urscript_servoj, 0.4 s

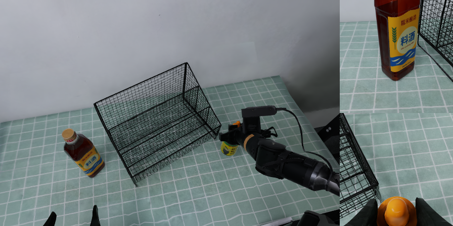R joints 32 71 -40 -57 39 81, 317 -217 189, 72 -11 -69, -14 -99 2, 30. L joints -6 -2 1 -3 23 1, 174 285 161, 94 -5 -33, -7 -100 -3, 100. Camera 15 64 790, 55 -12 -83, -22 -98 0
servoj([0.5513, 1.2373, -0.7040, -0.9995, 0.6733, 1.4054]) # right
rq_move(177) # right
servoj([-0.1071, -0.0268, 0.0145, -0.0437, 0.4030, 0.0103]) # left
rq_move(0) # left

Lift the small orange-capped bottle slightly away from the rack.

servoj([0.5512, 1.2017, -0.7644, -0.9775, 0.7153, 1.3565]) # right
rq_move(255) # right
